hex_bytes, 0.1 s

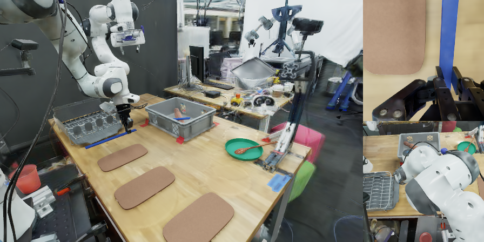R -317 462 870, 0 100 -1, -64 1 76, 18. Camera 546, -2 43 90, 100 5 0

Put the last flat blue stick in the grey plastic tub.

7377CF7577F87B98B3FF1
